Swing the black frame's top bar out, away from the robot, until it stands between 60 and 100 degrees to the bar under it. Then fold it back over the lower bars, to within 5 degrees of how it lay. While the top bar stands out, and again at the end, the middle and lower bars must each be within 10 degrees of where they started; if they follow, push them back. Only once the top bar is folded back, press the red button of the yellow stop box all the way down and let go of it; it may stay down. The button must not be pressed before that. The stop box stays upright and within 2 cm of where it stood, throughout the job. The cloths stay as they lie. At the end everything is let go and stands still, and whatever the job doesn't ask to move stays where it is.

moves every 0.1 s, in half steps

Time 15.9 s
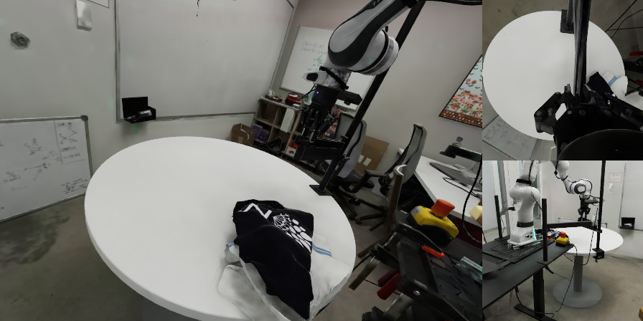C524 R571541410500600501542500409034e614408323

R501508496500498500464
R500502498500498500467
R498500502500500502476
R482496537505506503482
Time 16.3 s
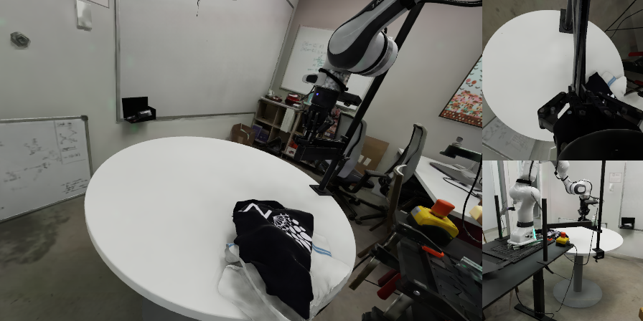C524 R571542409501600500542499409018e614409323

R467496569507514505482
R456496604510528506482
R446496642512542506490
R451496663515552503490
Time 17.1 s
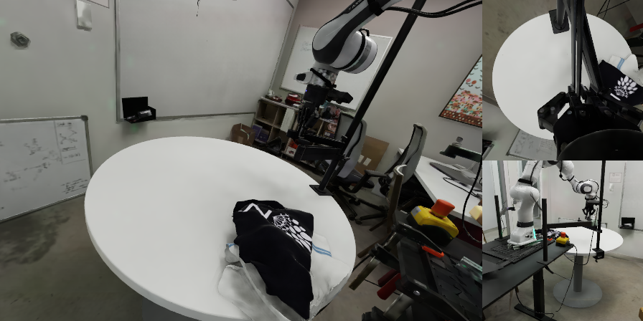C524 R567542421499600493508493401019e609417331

R502496713526566496490
R515496716528566496490
R530496719529568493490
R546496717529568493490
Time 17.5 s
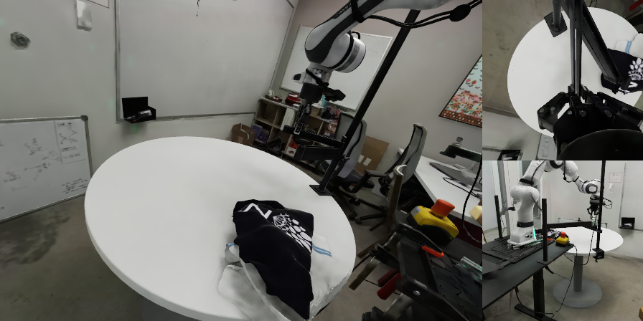C524 R567542433498600492482492402020e606424338

R560496716529570491490
R576496714528570489490
R590496711528570487490
R604496704527570485490
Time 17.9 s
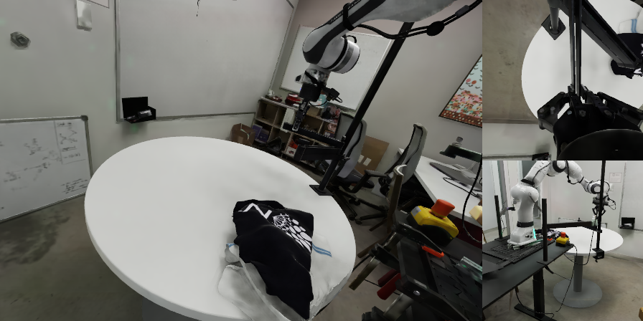C524 R569542443496600492459491409020e606431343

R618496699527572484490
R627496688527568482490
R633496677527564482490
R631496661526554480490
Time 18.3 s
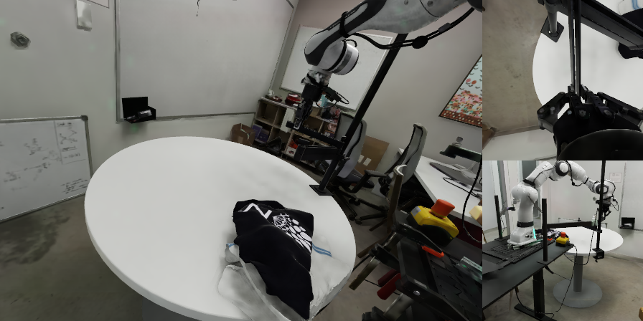C524 R575542455495600492435490425020e608438350

R630496647526546480490
R610496622526532480490
R591498600524520480490
R561498568521508483490
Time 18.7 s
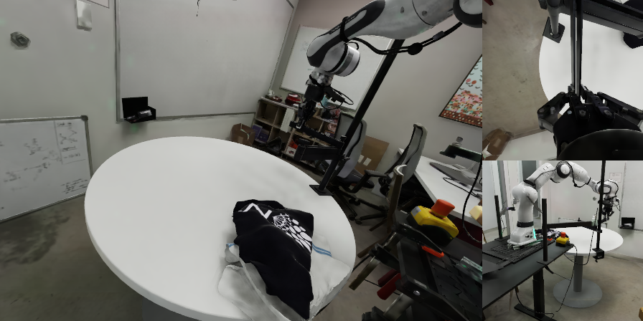C524 R579542460495600493427492433019e609442352

R537498543519500485490
R523498528517496486490
R510498516516494488490
R510498516514494491490
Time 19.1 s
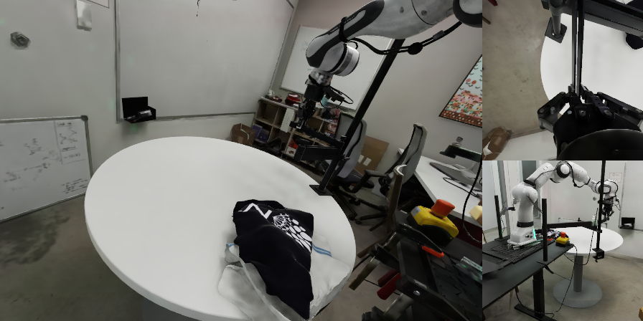C524 R579542460497600495428494431019e609441352

R510498516514496491490
R510498516513498493490
R510498516513500493490
R510498516511500493490
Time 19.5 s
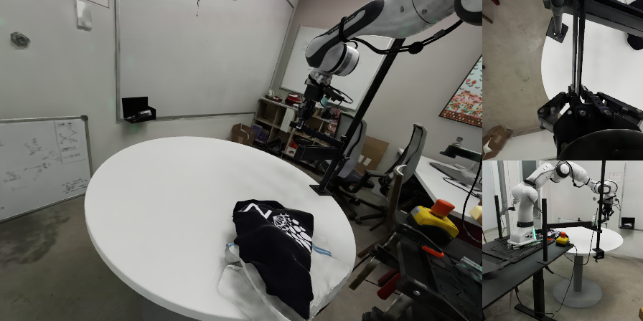C524 R579542460498600495428495430018e608441352

R510498516511500493490
R510498516511500493490
R510498516511500493490
R510498516511500493490
R510498516511500493490
R510498516511500493490
R510498516511500493490
R510498516511500493490
R477498479509486496490
R442498444506474501490
R422498409504460501490
R399496375499450504490
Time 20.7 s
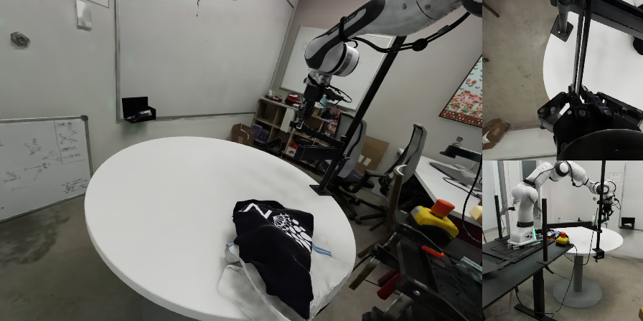C524 R578542460500600500435500424018e607438349

R394496350493444506490
R393496328487438507490
R399496310485434507490
R406496296483432506490
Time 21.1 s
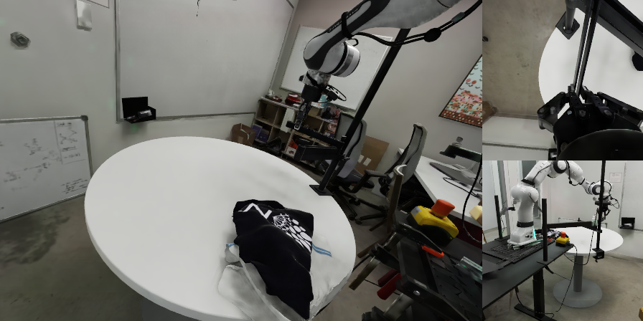C524 R574542454500600504452504412019e606433345

R417496283481430504490
R429494272478428501490
R445494262477428499490
R460494255475428498490
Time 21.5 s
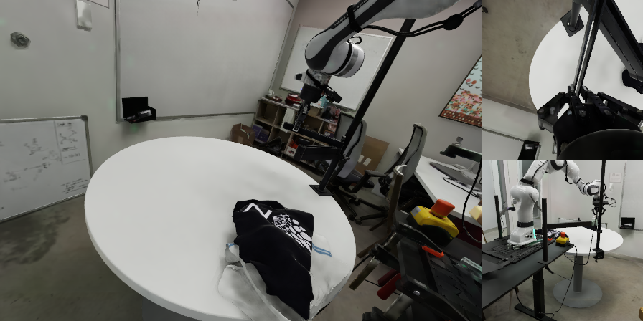C524 R570542445499600507477507403021e607426340

R477494249474426496490
R493494245472426494490
R511494243473426492490
R529494241473426490490
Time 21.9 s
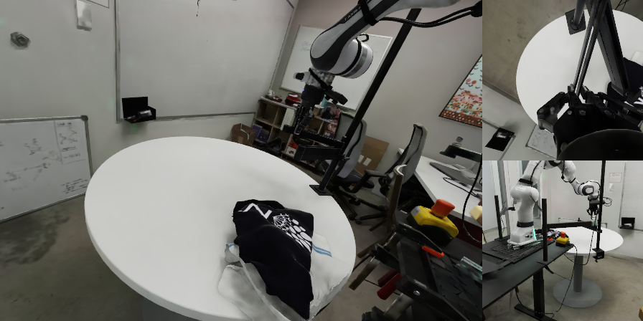C524 R567542433497600508505508400021e609419334

R544494248473428490490
R558494253473432488490
R567494267473440488490
R576494277472446486490
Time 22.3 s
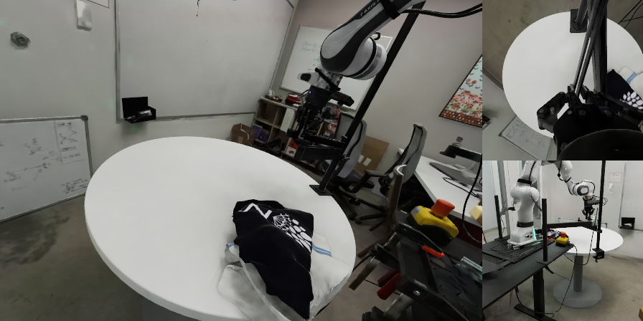C524 R568542420496600508534509406022e613412328

R578494295472456486490
R579494309472464486490
R569494338475476487490
R560494367477486489490
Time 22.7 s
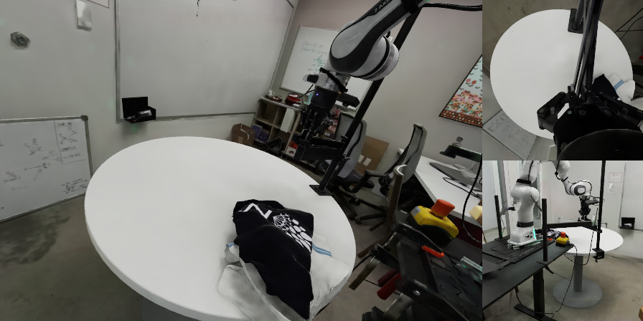C524 R570542412497600506547507412020e616409325

R541494411481498490490
R523494448486506491490
R514494470488508492490
R505494487488512494490
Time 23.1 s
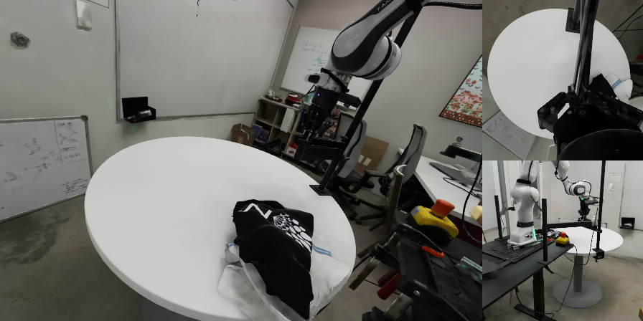C524 R570542411497600504546505411019e616408324

R505494487490510494525
R505494487490508494525
R505494487493506495525
R506494488495506495518
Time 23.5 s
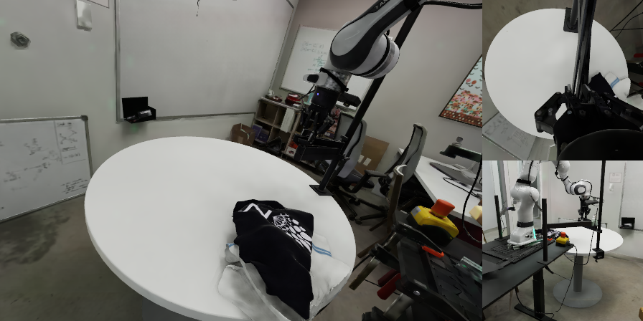C524 R570542410498600502545503411038e616408324

R506496488495506495509
R506496488495506495500
R505496493497504497500
R503496495
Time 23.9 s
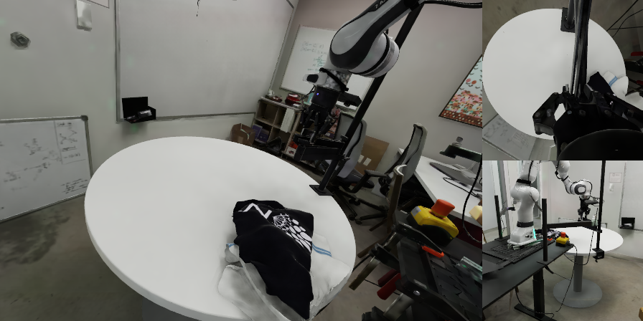C524 R571541409499600500543501410043e616408324

R503496497
R502496498
R502496500
R504496499
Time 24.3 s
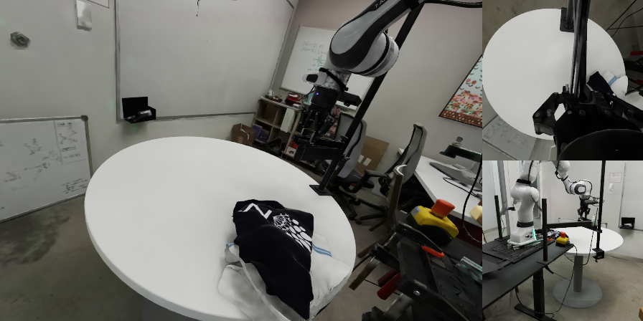C524 R571541409499600500542500409043e616408324

R504498499
R504498499
hold
hold
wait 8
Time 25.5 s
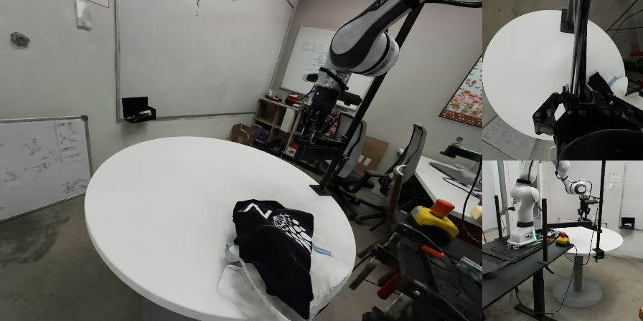C524 R571541409500600501543501410043e616408324

hold
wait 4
R500484500
R500470500
R511444487500508498500
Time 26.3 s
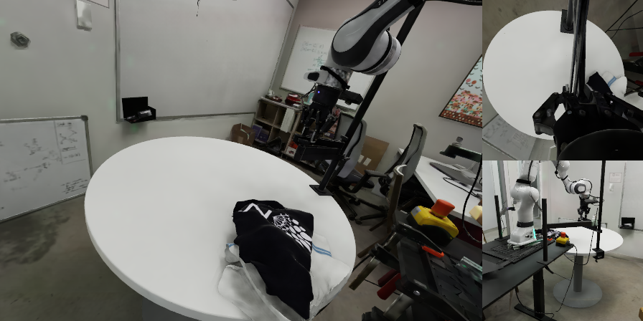C524 R571540409500600501543501410043e617408324

R521422475497516497500
R545418453496530493500
R565422436498540490500
R584440421498548490500
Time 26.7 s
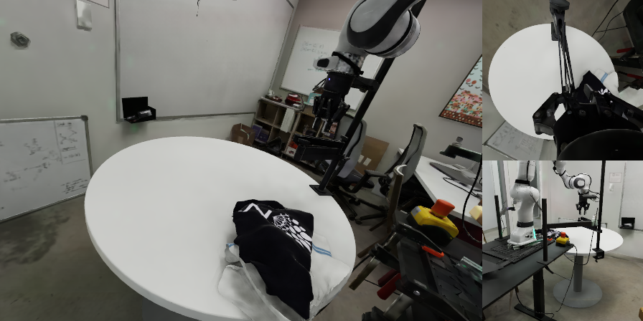C524 R577528404504600499529498404043e624402316

R597456412498550490500
R608470407498552490482
R614478406497552488482
R618486405498552490471
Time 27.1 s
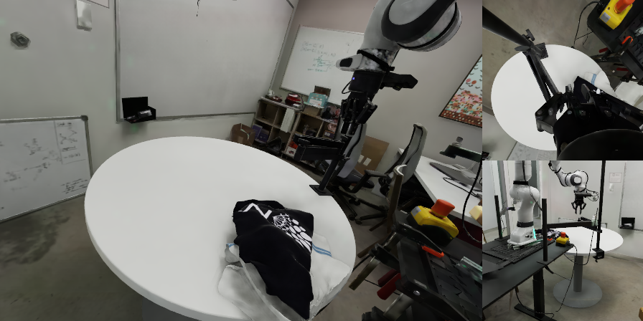C524 R593524391511599496503495400026e635397306

R620490407498552490480
R625494410500550492479
R628496413500550492489
R630498415500548492489
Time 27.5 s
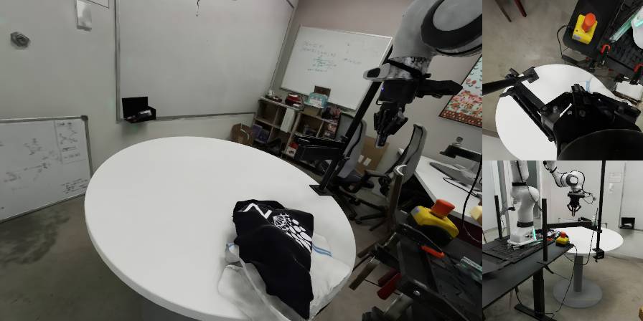C524 R612525378516598490478494403002e647394296

R631500417500546492500
R630502421503544493500
R630504425503544493500
R629508429503544493500
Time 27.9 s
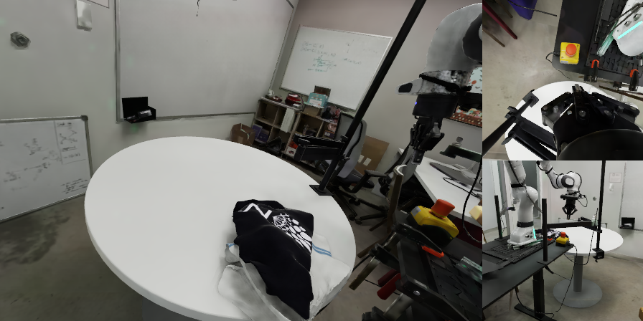C524 R632528366519597485457495410000e656395286

R630510431503544493500
R620510442503540493500
R610510452503536495500
R587506468503528495500
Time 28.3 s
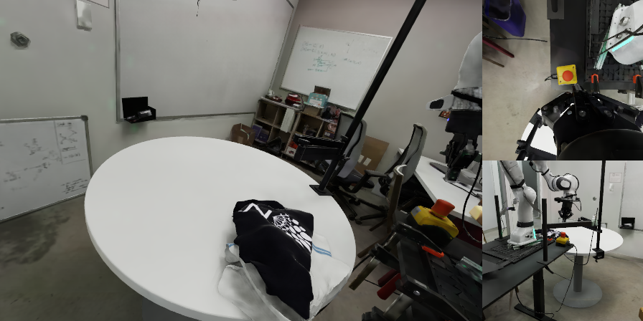C524 R649531357520596481442496419000e661396277

R567504480503522497500
R541498493503514497500
R523496503503508497500
R514494507504506499500
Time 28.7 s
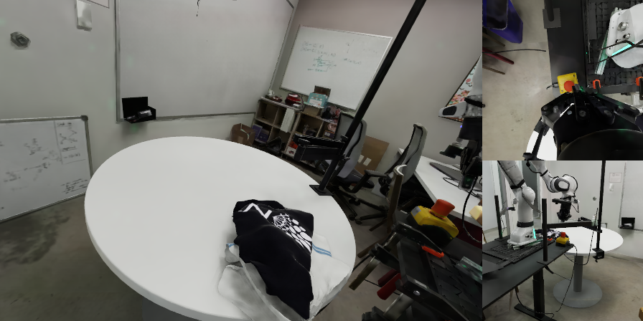C524 R656532353520596480436497424000e661397273

R510492510
R511492512
R511492512
R509492512
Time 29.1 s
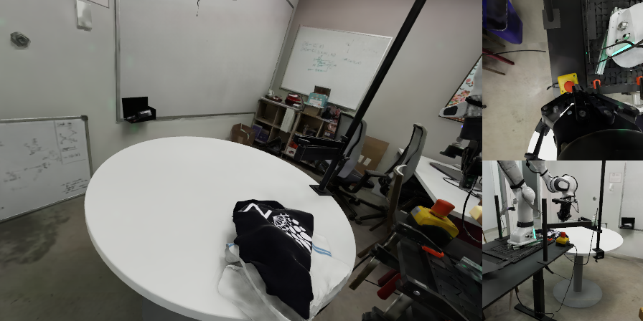C524 R656532353519596480435498424000e661397273

R507494511
R504494509
R502496508
R501498506
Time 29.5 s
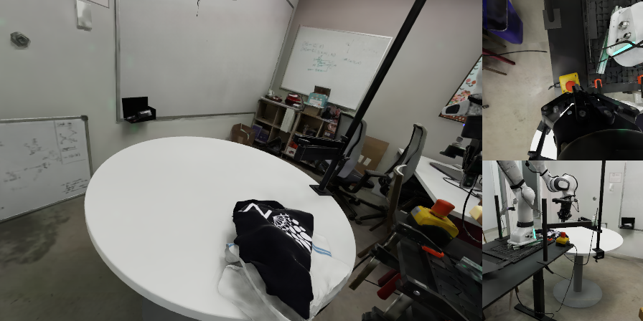C524 R657531354519596481434498425000e661397272

hold
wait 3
R500516502
R502528502
R502548502
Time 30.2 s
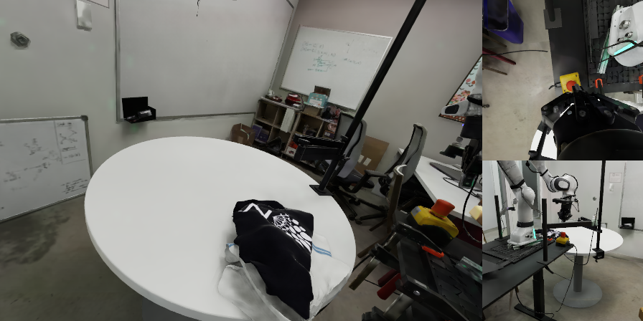C524 R657532355519596482434499425000e661396273

R502564502
R502564498
R501560496
R499550496
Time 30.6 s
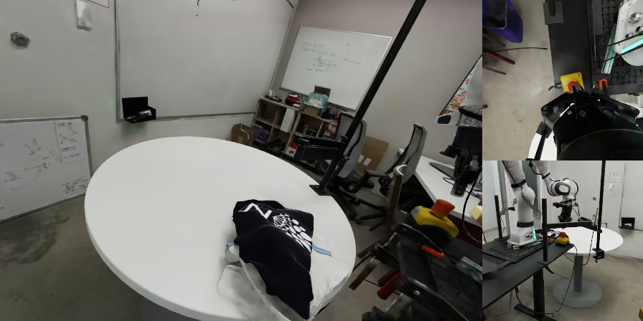C524 R658539355519596481434499424000e658395281

R499540496
R497534495
R497532495
R497530497
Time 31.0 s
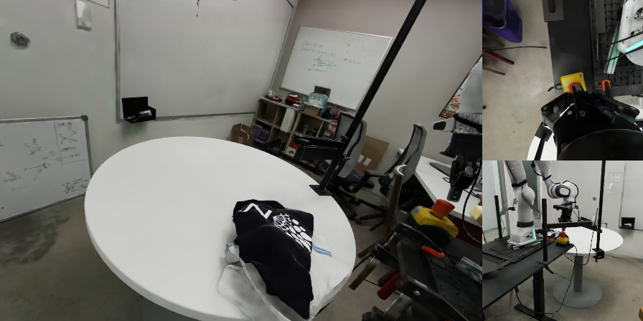C524 R658543355520596481434498424000e656394286

R497530495
R495528495
R495528495
R494530493
